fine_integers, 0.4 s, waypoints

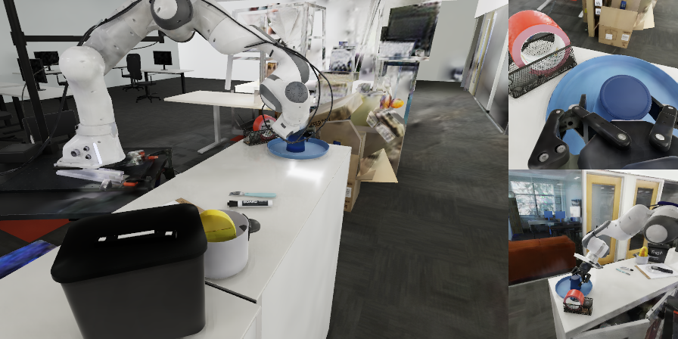R 719 87 45, 15 75 -64, 98 -20 -1, 84. Camera 496 -1098 409, 5 92 -38, 100 -5 0
71879,8725,4484,-18961,-15436,-8744,8400

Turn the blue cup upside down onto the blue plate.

71302,4662,9173,-18994,-15484,-8734,8400
